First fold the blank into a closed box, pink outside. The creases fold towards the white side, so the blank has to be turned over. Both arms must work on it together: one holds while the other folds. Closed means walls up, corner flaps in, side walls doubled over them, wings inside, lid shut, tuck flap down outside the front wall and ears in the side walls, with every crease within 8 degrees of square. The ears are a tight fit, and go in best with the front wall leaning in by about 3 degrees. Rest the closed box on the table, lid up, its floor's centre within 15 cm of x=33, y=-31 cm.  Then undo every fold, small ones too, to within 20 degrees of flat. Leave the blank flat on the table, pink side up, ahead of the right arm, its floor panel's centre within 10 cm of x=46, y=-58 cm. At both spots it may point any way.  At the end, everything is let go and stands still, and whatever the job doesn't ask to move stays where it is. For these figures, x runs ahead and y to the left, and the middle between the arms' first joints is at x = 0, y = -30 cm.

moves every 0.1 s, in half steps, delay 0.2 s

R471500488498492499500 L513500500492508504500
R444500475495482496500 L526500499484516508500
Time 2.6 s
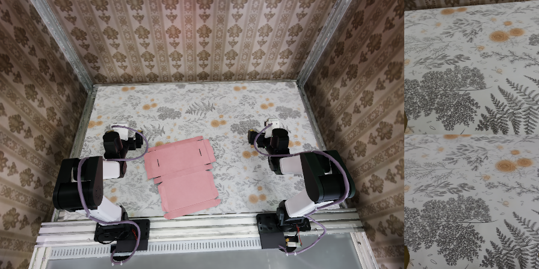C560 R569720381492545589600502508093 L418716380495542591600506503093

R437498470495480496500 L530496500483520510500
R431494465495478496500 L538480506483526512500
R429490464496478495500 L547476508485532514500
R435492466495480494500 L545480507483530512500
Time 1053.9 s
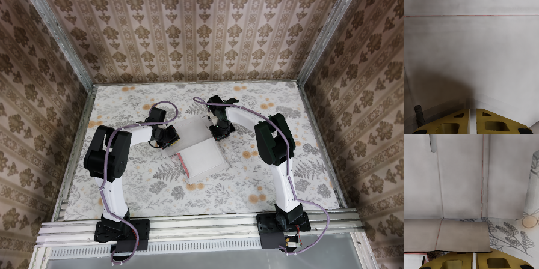C560 R523733378496600506590501544000 L472735379546584529576446536000

R500488503 L476564452476500515500
R500488503 L476564452476500515500
R500488503 L476564452476500515500
R502488501 L476564452476500515500
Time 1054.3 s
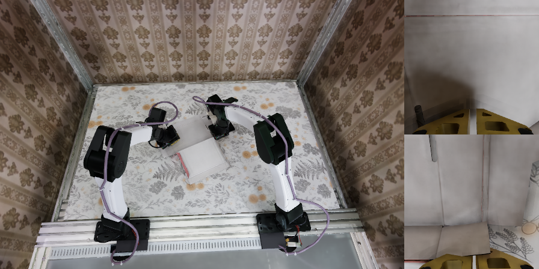C560 R522733379496600506590501543000 L472735379546584529576446536000

R502490501 L477564450476500515500
R503494500 L477564450476500515500
R501498498 L476564452476500515500
L476564452476500515500
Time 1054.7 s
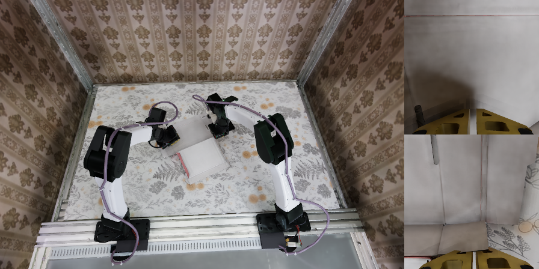C560 R522731379497600505590501543000 L472735379546584529576446536000

L477564450476500515500
L477564450476500515500
L477564450476500515500
R506498492 L476564452476500515500
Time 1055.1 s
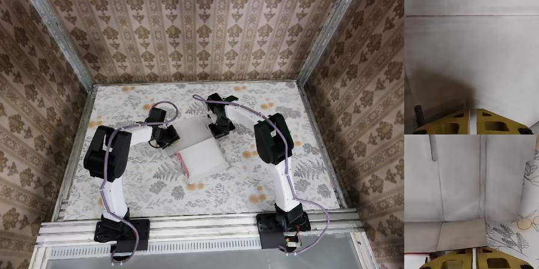C560 R523731379497600505590501543000 L472735379546584529576446536000

R513494482 L476564452476500515500
R513466480 L477564450476500515500
R510436480 L477564450476500515500
R504398488506498505500 L476564452476500515500
R502374491508498506500 L476564452476500515500
R486394472510498507500 L477564450476500515500
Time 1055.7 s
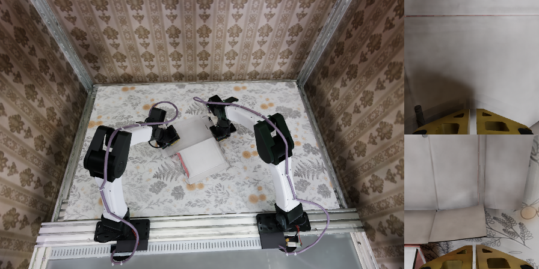C560 R524732376499600501590500543000 L472735379546584529576446536000

R479428449508498506500 L477564450476500515500
R476460432 L476564452476500515500
R477480440 L476564452476500515500
R476484452 L476564452476500515500
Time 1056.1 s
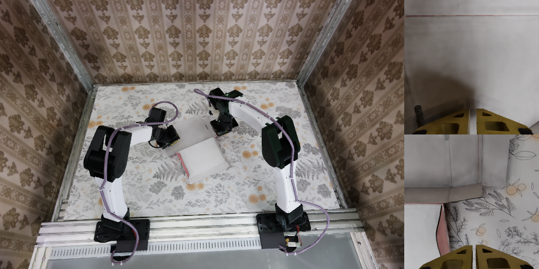C560 R523720373497600504590501544000 L472735379546584529576446536000

R482482461505504504500 L477564450476500515500
R482478464506506505500 L477564450476500515500
R479474469508504506500 L476564452476500515500
R478472476510504507500 L476564452476500515500
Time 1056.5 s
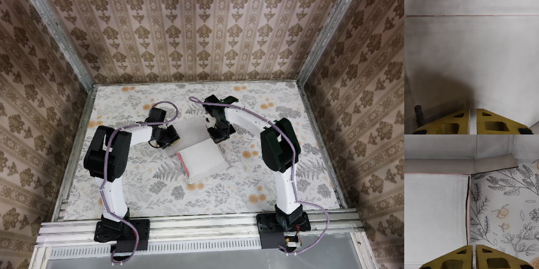C560 R521721366500600500589500545000 L472735379546584529576446536000

R481474478510504507500 L476564452476500515500
R482476481510504507500 L477564450476500515500
R482476481510504507500 L479564452476500515500
R480476483511502508500 L476564452476500515500
